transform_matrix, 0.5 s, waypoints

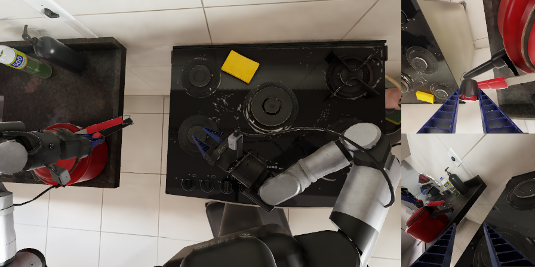R 371 -4 124, 83 55 -6, 40 -68 -61, 48. L 447 298 208, 6 -24 -97, 56 81 -16, 33. Camera 280 -100 896, 11 12 -99, -31 -94 -15
right matrix: 0.379 0.402 0.833 0.371 -0.482 -0.683 0.549 -0.004 0.790 -0.610 -0.065 0.124; gripper: 0.048
left matrix: -0.823 0.565 0.064 0.447 0.537 0.809 -0.237 0.298 -0.186 -0.161 -0.969 0.208; gripper: 0.033

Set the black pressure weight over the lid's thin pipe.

left matrix: -0.806 0.378 0.455 0.457 0.312 0.925 -0.217 0.457 -0.503 -0.033 -0.864 0.249; gripper: 0.000
